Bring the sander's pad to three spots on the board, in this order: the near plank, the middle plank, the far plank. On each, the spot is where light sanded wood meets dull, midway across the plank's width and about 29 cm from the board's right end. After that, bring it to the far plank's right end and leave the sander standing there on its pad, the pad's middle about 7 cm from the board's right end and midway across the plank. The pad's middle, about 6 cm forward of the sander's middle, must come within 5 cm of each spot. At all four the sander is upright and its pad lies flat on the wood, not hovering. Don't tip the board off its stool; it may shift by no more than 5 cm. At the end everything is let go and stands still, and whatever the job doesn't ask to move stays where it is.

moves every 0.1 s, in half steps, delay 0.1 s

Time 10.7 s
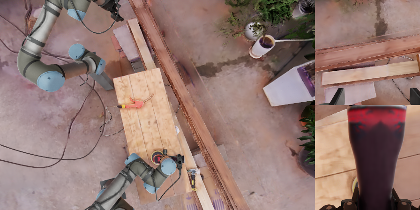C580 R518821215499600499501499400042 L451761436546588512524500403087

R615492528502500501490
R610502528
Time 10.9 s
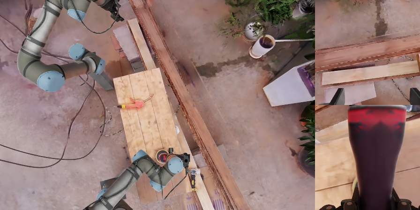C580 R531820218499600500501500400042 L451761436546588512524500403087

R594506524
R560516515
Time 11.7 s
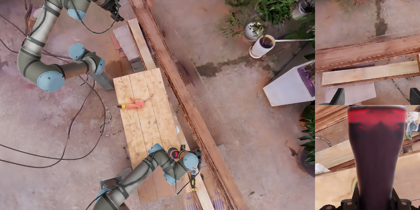C580 R544824221499600500501500400042 L451761436546588512524500403087

hold
hold
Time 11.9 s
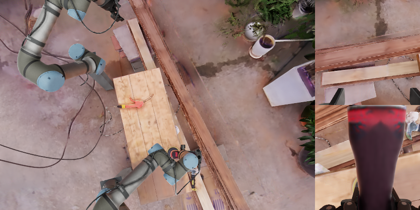C580 R545825221499600500501500400042 L451761436546588512524500403087

hold
R500488496
R502472492
R511466458
R520466429
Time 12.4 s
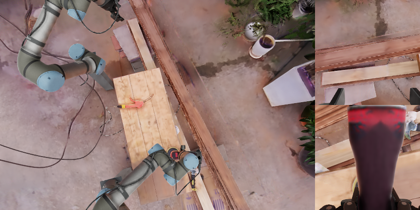C580 R545823220499600500501500400042 L451761436546588512524500403087

R529482393
R528490381
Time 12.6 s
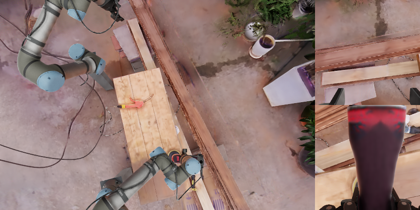C580 R547820211499600500501500400042 L451761436546588512524500403087

R532498374
R531496376
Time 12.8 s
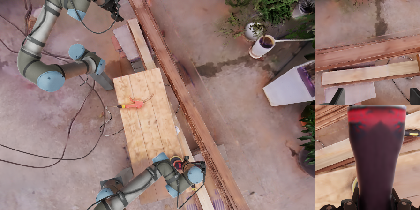C580 R550820202499600500501500400042 L451761436546588512524500403087

R531498376499500502490
R529496375
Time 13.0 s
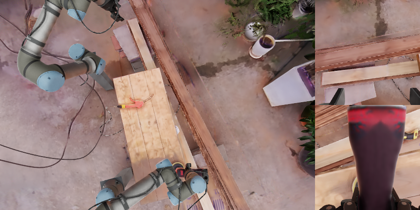C580 R552820191499600500501500400042 L451761436546588512524500403087

R529500388
R526506402
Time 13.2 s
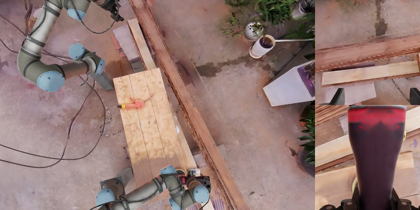C580 R555820180498600500501500400042 L451761436546588512524500403087

R518516437
R512520461
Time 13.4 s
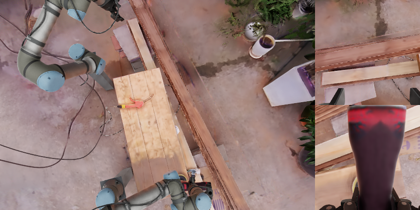C580 R557821172498600500501500400042 L451761436546588512524500403087

R507520488
R501520494
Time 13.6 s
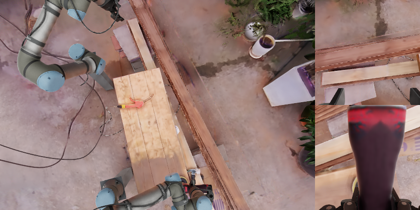C580 R558822169498600500501500400042 L451761436546588512524500403087

R500512500
R498510499
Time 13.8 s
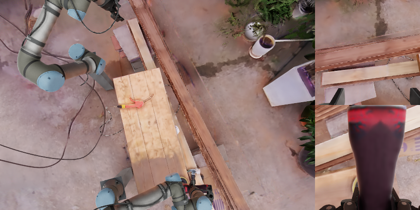C580 R558824168498600500501500400042 L451761436546588512524500403087

hold
hold
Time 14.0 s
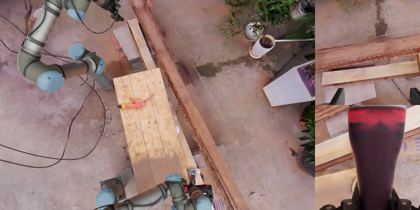C580 R558825168498600500501500400042 L451761436546588512524500403087

hold
hold
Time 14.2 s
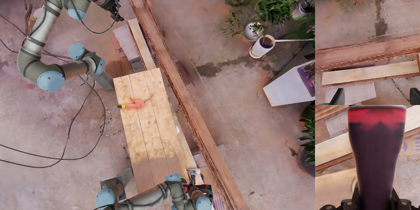C580 R558825168498600500501500400042 L451761436546588512524500403087

R500502500
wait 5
R500502500502500501540
R500504500502500501540
